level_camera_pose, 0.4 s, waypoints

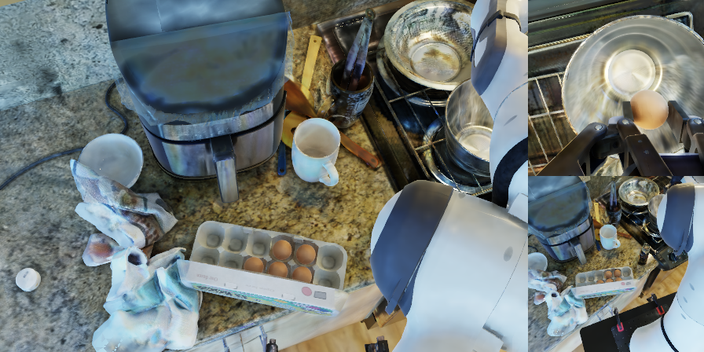R 435 846 525, 0 100 0, -99 0 -12, 36. Camera 1070, 0 91 42, 100 0 0
R609712381500600500401500488036

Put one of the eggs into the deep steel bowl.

R608712384499600500401499485036
